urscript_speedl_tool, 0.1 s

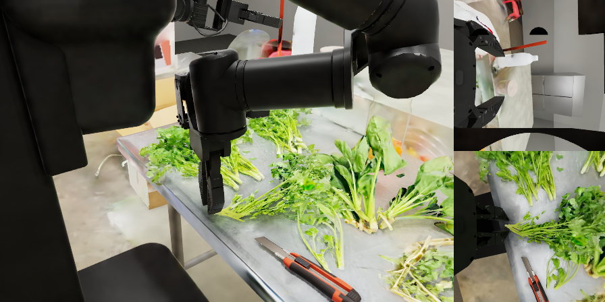R -31 464 620, 1 100 -1, 37 -1 -93, 28. L 145 205 1170, 87 27 42, 43 0 -90, 108. Camera 496, 0 48 88, 100 0 0

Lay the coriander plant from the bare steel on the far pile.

speedl(in_tool([-0.003, 0.006, 0.035, -0.01, -0.03, 0.02]), a=5) # right
rq_move(188) # right
speedl(in_tool([0.000, 0.000, 0.000, 0.00, 0.00, 0.00]), a=5) # left
rq_move(0) # left
